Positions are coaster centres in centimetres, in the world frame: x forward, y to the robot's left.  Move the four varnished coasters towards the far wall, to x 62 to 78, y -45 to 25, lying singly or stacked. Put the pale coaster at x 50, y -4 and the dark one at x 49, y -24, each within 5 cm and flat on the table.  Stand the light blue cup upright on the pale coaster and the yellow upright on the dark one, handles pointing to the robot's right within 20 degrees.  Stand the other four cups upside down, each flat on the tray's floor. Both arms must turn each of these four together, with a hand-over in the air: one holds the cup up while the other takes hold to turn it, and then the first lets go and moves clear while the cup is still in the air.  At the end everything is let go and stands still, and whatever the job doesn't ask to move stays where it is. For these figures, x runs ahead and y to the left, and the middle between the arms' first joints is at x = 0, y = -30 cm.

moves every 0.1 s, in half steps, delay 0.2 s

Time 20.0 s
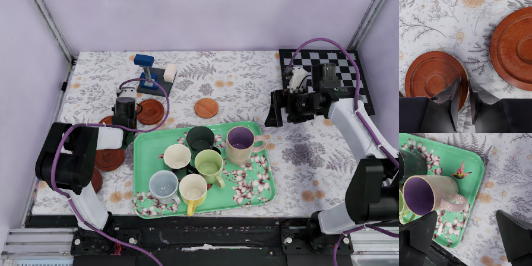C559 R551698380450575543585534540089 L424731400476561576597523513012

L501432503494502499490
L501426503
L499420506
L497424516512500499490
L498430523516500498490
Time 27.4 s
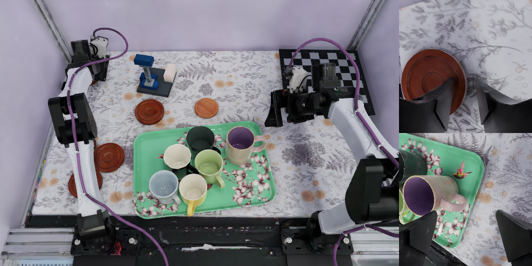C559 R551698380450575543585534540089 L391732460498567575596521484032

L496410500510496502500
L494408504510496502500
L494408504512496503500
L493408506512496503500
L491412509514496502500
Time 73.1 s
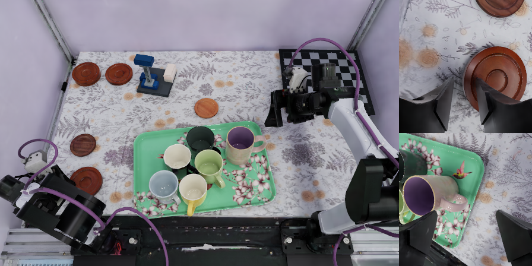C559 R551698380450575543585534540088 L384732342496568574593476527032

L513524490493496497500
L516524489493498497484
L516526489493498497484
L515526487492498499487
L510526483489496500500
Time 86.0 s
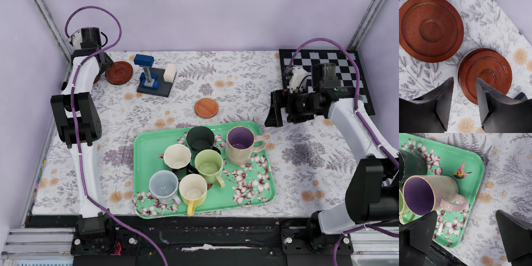C559 R551698380450575543585534540088 L398719453466570563573478564032

L498492499
L498492499
L499486488500504500500
L500480476499506497500
L509470449498514495500
L521444435501524492500
L517424446508524493500
L523412458516526494500
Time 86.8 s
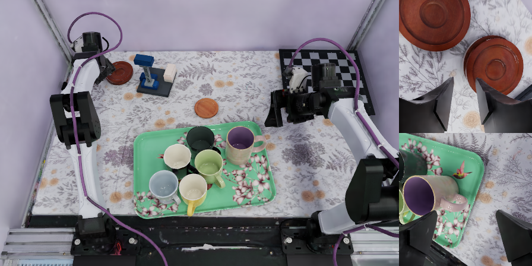C559 R551698380450575543585534540088 L400723446470576558575481563032

L531426461515530496500
L545454443509534495500
L537468462506528496500
L547468468510530498500
L559468472513532499500
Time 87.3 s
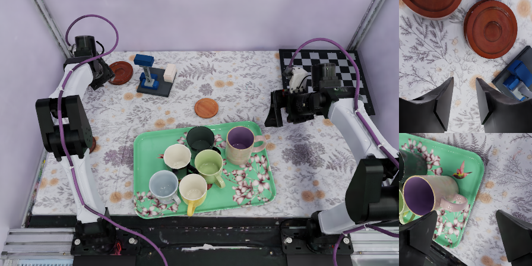C559 R551698380450575543585534540088 L406715433483577561582476552032

L573474458513536501500
L568468471514532502500
L574462483518534504500
L575468483520534505500
L583478471517536506500
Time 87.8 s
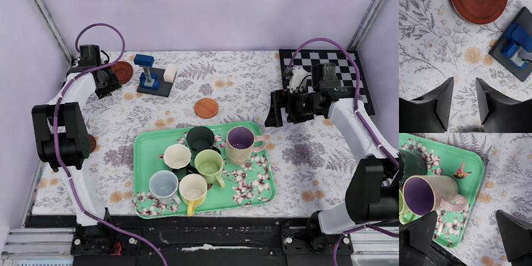C559 R551698380450575543585534540088 L416714424495578563589475539032

L571480479515532505500
L574476487519532506500
L575478490521532507500
L585484481520534509500
L574482487518530508500
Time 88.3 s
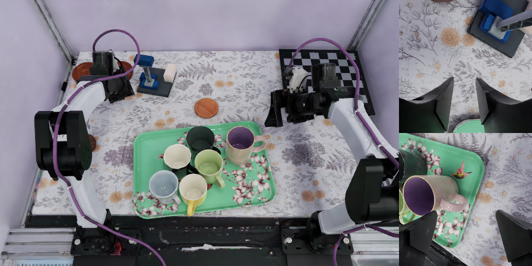C559 R551698380450575543585534540088 L429714418505575566594475522032

L574480496518530508500
L575482499520530509500
L586490495519532511500
L573492493516526509500
L572490501515524511500
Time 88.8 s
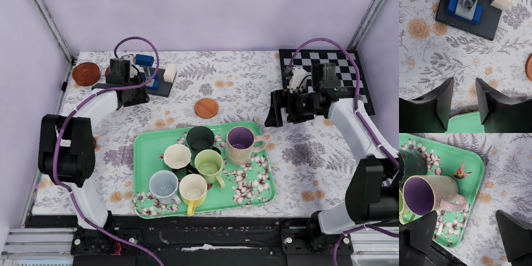C559 R551698380450575543585534540088 L444715413513573568598479504032

L568490509515522511500
L581496510512524512500
L569500511511522509500
L572508521507520510500
L571512532505518509500
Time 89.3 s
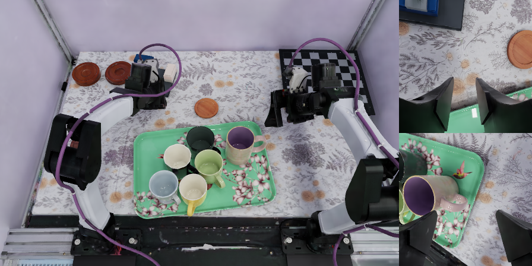C559 R551698380450575543585534540088 L459716410521571567598483487032

L584512538505518509500
L572512526503516508500
L564516520499514508500
L548516519497512507500
L544514524497510507500
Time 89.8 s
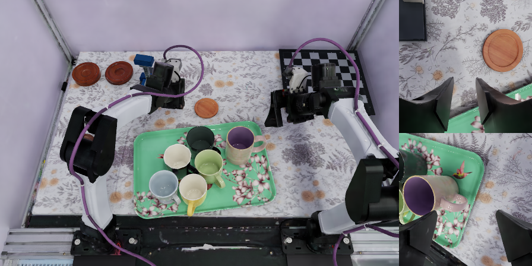C559 R551698380450575543585534540088 L474718413527572564596486475032

L540516518495510506500
L536516512496508505500
L528514510496508505500
L522512510498506504500
L521512512498506504500
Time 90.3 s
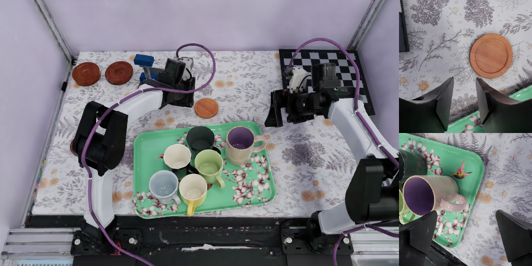C559 R551698380450575543585534540088 L481720415529574561595487471032

L524510511498506504500
L527510512498506504500
L526510511498506504500
L520510509499506502500
L513508506
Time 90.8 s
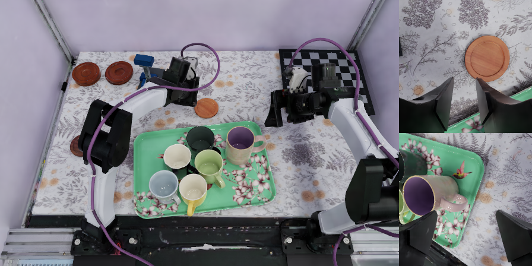C559 R551698380450575543585534540088 L484721416529575559594487470032

L508508506
L508506506
L508506506
L508506506
L508506506
L507502503
L505498502
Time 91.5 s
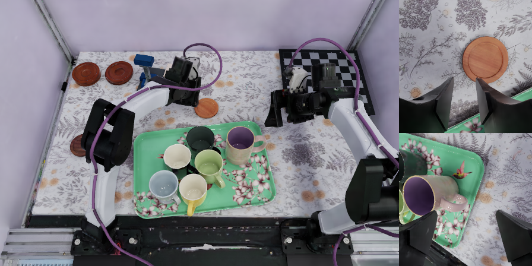C559 R551698380450575543585534540088 L485722417529576558594488469032

L504496500
L504496502
hold
hold
hold
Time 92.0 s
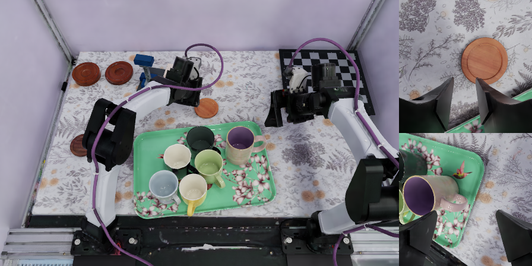C559 R551698380450575543585534540088 L486723417530576558594488467032

L504506506
L507514510
L511532520
L515548526
L516552527
L515548524
L512534518
L510520517508498497500
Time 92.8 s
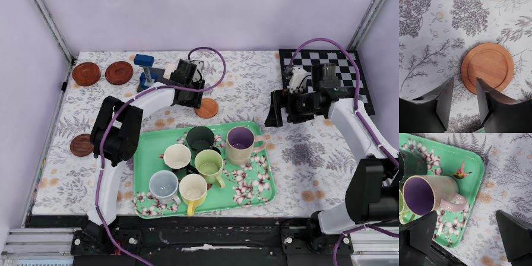C559 R551698380450575543585534540088 L488731420529578556594488467032

L505516513505498498500
L501520507
L499520502
L497520501
L496520498
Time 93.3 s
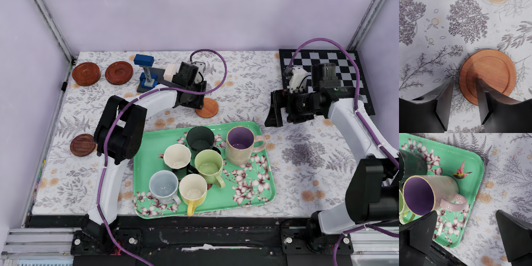C559 R551698380450575543585534540088 L490733422531575558593488467032

L495520498
L495520498499498502483
L495520498499498502483
L494520495497498501487
L491520491
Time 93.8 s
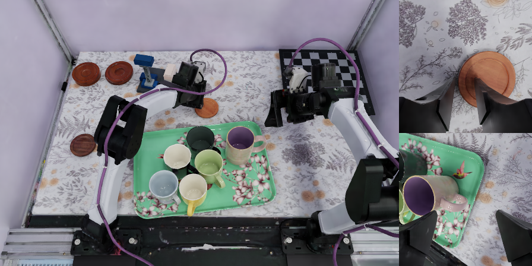C559 R551698380450575543585534540088 L490733423531574559593488466023

L489520491494498504500
L490520489494498504500
L490520489494498504500
L492520490494498504484
L492520490494498504484
L490520487494498504489
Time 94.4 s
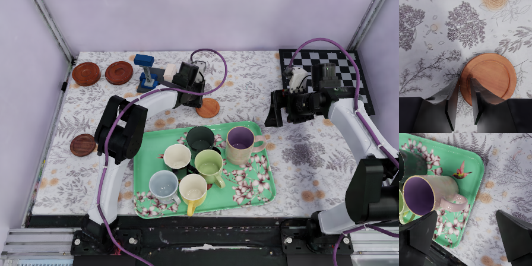C559 R551698380450575543585534540088 L491732423532573560593487466014

L490520487494500504489
L490520487494500504489
L492512488491500505490
L494506493491500505490
L496488498491500505490
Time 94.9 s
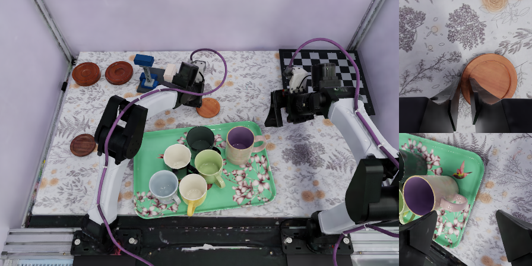C559 R551698380450575543585534540088 L491732424532573561593487466012

L498468504491500505490
L500448504494500504490
L499430506
L501424507
L503418512
L508420521509500495490
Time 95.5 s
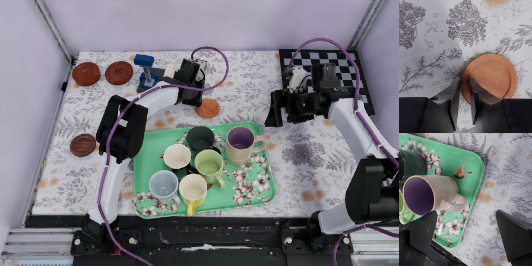C559 R551698380450575543585534540088 L490732422529578556594488467012

L512422527514500493490
L513422530517500492490
L514424533517500490490
L516424533517500490490
L515424535519500491490
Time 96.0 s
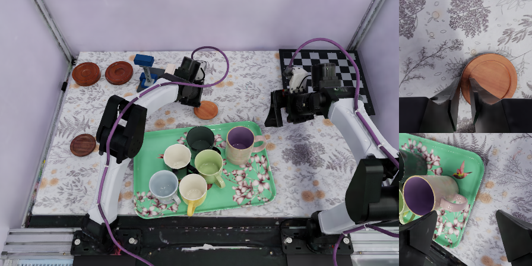C559 R551698380450575543585534540088 L489731420527581552594489468012

L516426533519500491490
L511440525515500491490
L508454517511500494490
L506460511509500495490
L507462510509500495490
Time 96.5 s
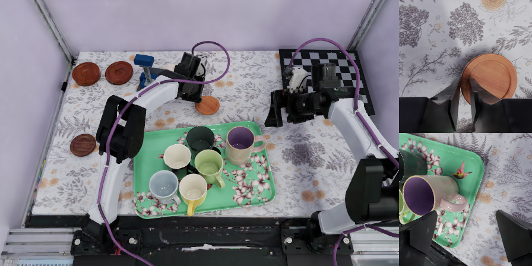C559 R551698380450575543585534540088 L490727423528579554594489467012

L505468509508500497490
L502482505
L501496503
L500508500
L499514497
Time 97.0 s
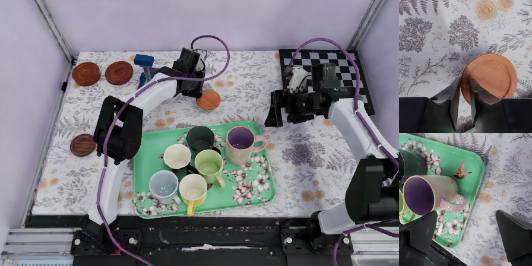C559 R551698380450575543585534540088 L491721425530575558594488467012

L499512497
L498512499
L499512497
L499512497
L499512497
L499512497
L499512497
L488506492497496501490
L478500486497494501490
L453490472497486501490
L433478459497480501490
L436464467501478498490
L426448480506474496490
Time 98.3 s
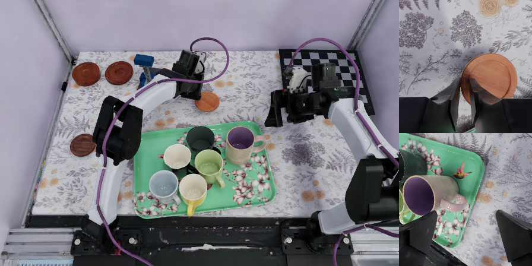C559 R551698380450575543585534540088 L489723422528577557594489469012

L420452484507472494490
L406468471502470496490
L428482474499476497490
L426486480501476498490
L424490479501474498490
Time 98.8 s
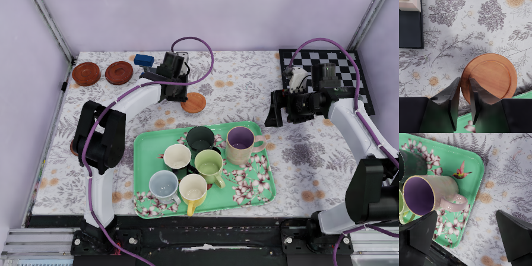C559 R551698380450575543585534540088 L475716417520576562598489481012

L407498472498472499490
L421494480499476497490
L420492488501474498490
L420498488502474496490
L407508482501472498490
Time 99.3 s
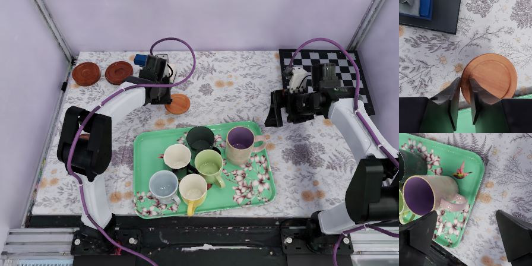C559 R551698380450575543585534540088 L462715414512576564599489494012

L426508484498478499490
L424508492501476498490
L425510497501476498490
L411520493501474498490
L424516492500476500490
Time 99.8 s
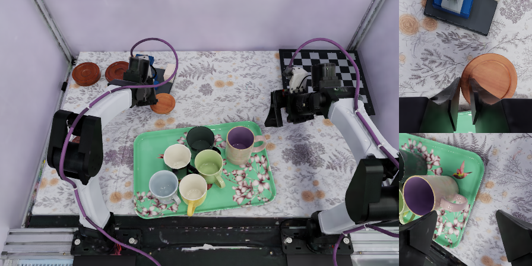C559 R551698380450575543585534540088 L448716413503576565599489507012

L425518497501476498490
L429520501503476499490
L421528504501474498490
L412548505499472497490
L415566508498474499490
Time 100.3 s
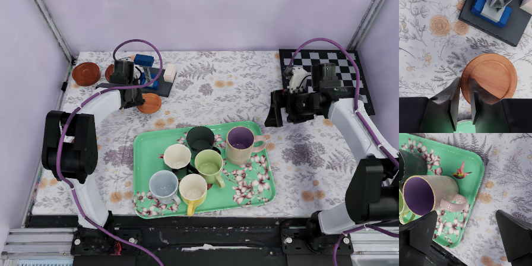C559 R551698380450575543585534540088 L434719414495575565597489520012

L443570501496480500490
L466586493492486499490
L481584489492490499490
L486572492495494498490
L487566490495494498490
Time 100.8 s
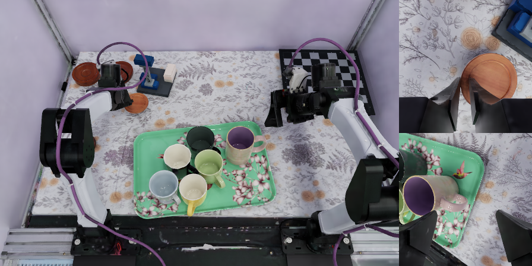C559 R551698380450575543585534540088 L423725417487574566594489531012

L488552488495494498490
L490540487495494498490
L491534485494496499521
L492536483492496499521
L491536481492496499519
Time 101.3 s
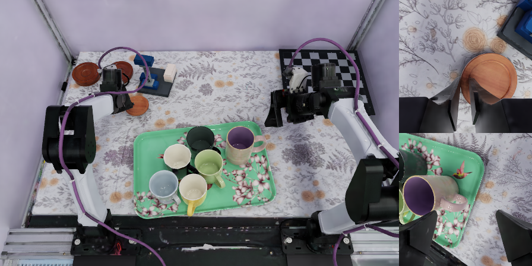C559 R551698380450575543585534540088 L422729418487573567594488532012

L492538479490496498500
L492536479490496498500
L496526485492496499500
L499512493
L501496492
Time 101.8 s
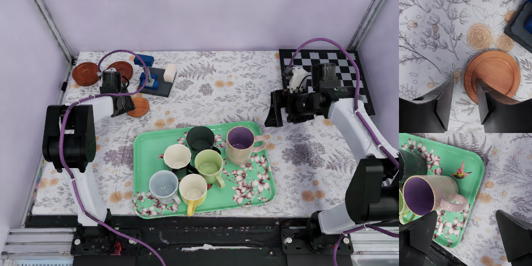C559 R551698380450575543585534540088 L421733417486575565594488533032

L502484490
L502456486
L504426482
L504414482
L504404491
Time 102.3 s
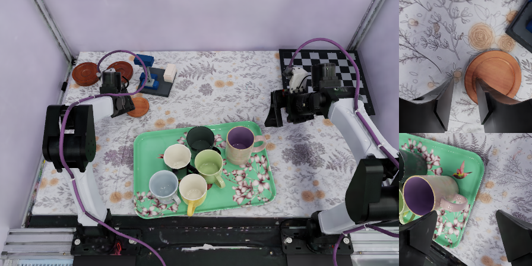C559 R551698380450575543585534540088 L421733416486576564593488535032

L506410507508502501500
L504426511510502502500
L506440511508502501500
L505444513508502501500
L506442516511502500500
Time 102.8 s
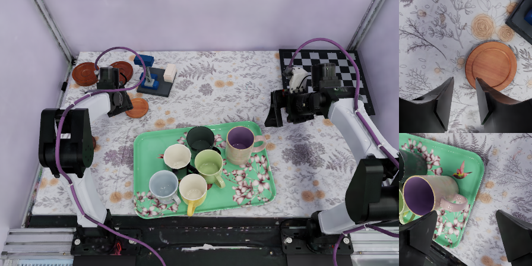C559 R551698380450575543585534540088 L421728412486579560593490535032

L504442520513502501500
L504444520513502501500
L502458514510500502500
L502480505
hold
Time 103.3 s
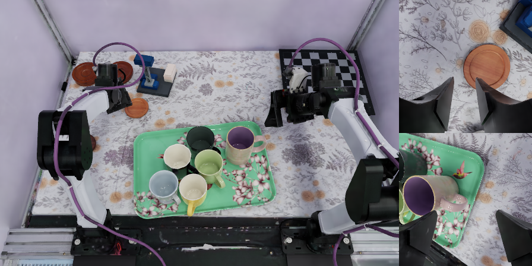C559 R551698380450575543585534540088 L421722414486576563593489535032

L502514495
L504514495
L503512497
L503512497
L503512497
L502512496
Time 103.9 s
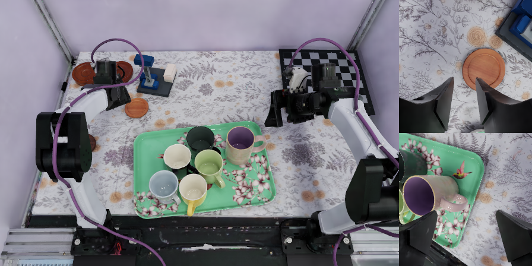C559 R551698380450575543585534540088 L421719415485575564593489535032

L502512496
L499512497
L499512497
L492512488
L486512476497500503500
L472512455495500506500
L458504437495498511500
L446486430500498515500
L433468430506496516500
L432464437508496517500
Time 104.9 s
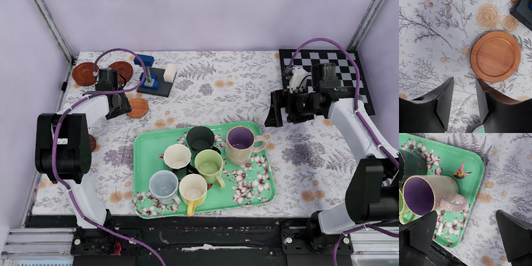C559 R551698380450575543585534540088 L420726406484580558594493535032

L434472437505498518500
L438480437503498517500
L442486439502498516500
L452484455503498512500
L458482466505500513500
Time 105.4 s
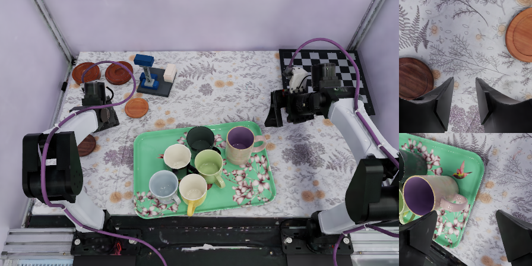C559 R551698380450575543585534540088 L410724392476579557593502537032

L464484473506500511500
L465488471504500511500
L468486475505498509500
L470484480505498509500
L476484485506498507500
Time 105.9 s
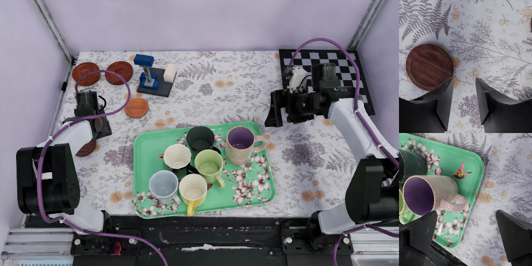C559 R551698380450575543585534540088 L404724384472578555593507537032

L475486487504498506500
L476488485504498506500
L476490485504498506500
L477490483504498506500
L481488489505498504500
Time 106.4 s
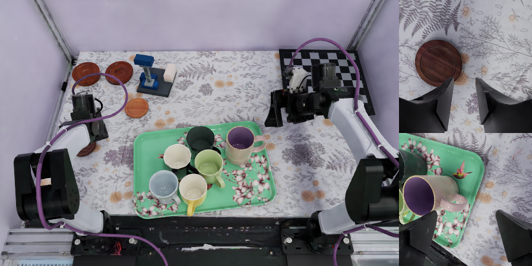C559 R551698380450575543585534540088 L402723381470578555592510537032

L483486494505498504500
L486486498505498502500
L487488499505498502500
L487488499505498502500
L487488499505498502500
L489490500
L493494501
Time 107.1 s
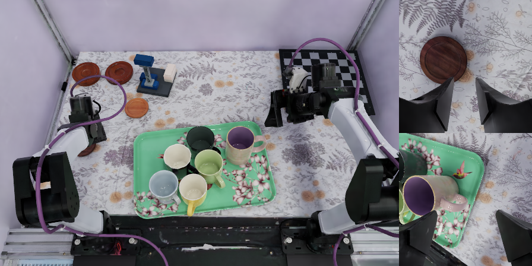C559 R551698380450575543585534540088 L401723379469577555592511537032

hold
hold
hold
L498510505
L496518509
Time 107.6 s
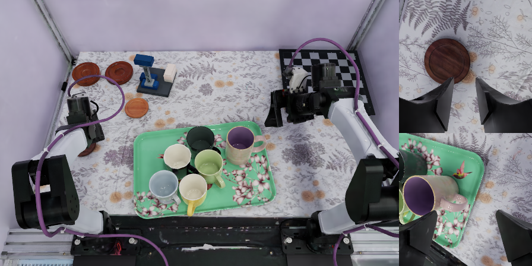C559 R551698380450575543585534540088 L399722379468576557592511538032

L492538518
L489560524
L490572522
L491568520
L496548518
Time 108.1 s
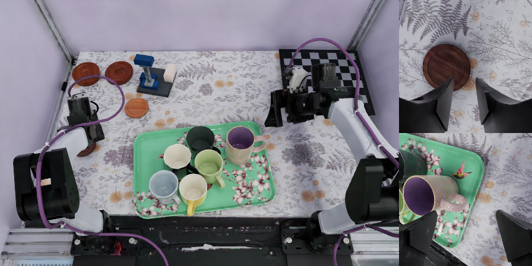C559 R551698380450575543585534540088 L398726382467576557592511539032

L499536517
L503528512
L503524508
L505524502
L505524498
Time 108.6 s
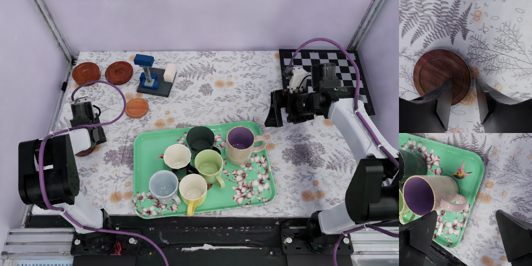C559 R551698380450575543585534540088 L396733384466575557591512539032

L507524494495502498500
L508524493493502497500
L508524493493502497484
L509524491493502497484
L509524491492502494487
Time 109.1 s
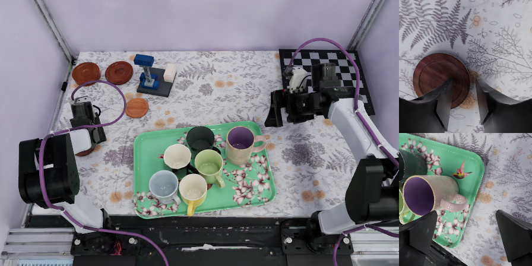C559 R551698380450575543585534540088 L396733385465573559591512539030

L512524488490502493500
L511524485490502493500
L512524483490502493500
L511524485490502493500
L512524483490502493484
L512524483490502493484
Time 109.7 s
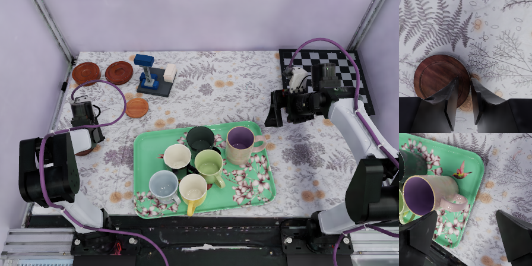C559 R551698380450575543585534540088 L395733386464572559591512539017

L513524482488502492488
L511524481487502494489
L511524481487502494489
L511524481487502494489
L509518484487502494490
L509510489487502494490
L507492494487502494490
L504472500489502495490
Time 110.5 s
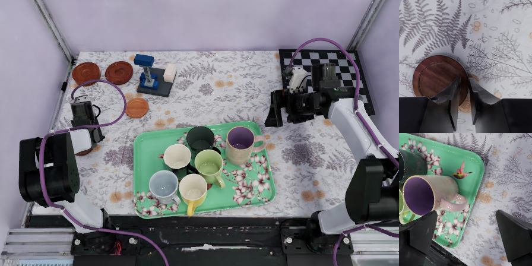C559 R551698380450575543585534540088 L395732387465572560591512539012

L504454500490502493490
L503436503495502496490
L499430506
L497424512506498501490
L493426521512498503490
